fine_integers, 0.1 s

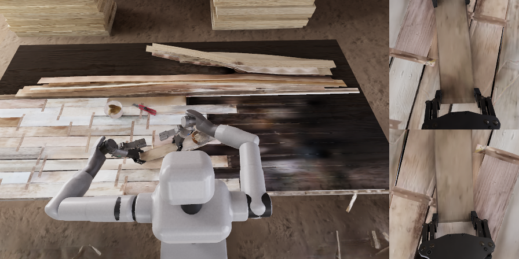R 421 98 16, -13 37 -92, 94 34 0, 62. L 360 287 22, 15 -50 -85, -95 -30 0, 61. Camera -151 -12 1224, 50 -1 -87, -2 -100 0
42106,9755,1608,-16084,-22861,-3224,6223,36029,28711,2194,22127,-16259,6239,6141

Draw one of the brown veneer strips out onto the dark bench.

42946,8534,1136,-16451,-22909,-3099,6076,35567,31297,1688,22499,-16249,6026,3491
